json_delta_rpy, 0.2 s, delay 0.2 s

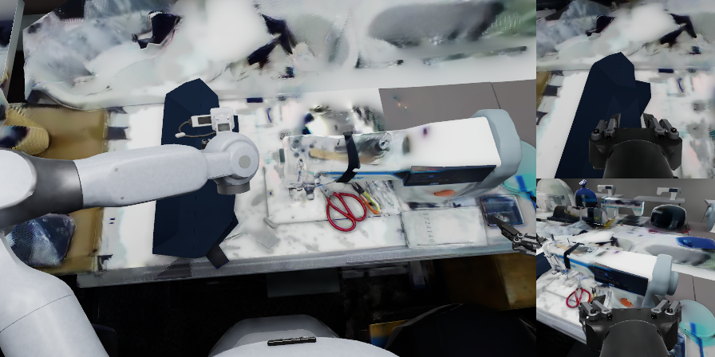R 304 -456 252, 78 29 -56, 36 -93 1, 90. L 568 106 101, 55 12 -83, 8 -99 -10, 45. Camera 118 27 972, 37 -3 -93, -9 -100 0

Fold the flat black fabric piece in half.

{"left": {"position": {"x": -18.9, "y": 10.7, "z": 16.9}, "rotation": {"roll": -1.9, "pitch": -0.3, "yaw": -1.0}}}
